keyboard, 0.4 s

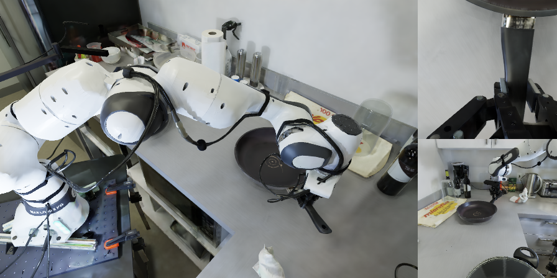R 311 706 429, 1 100 2, 96 -1 27, 26. Camera 779, 0 70 72, 100 0 0

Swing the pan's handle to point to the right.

> d1 x20
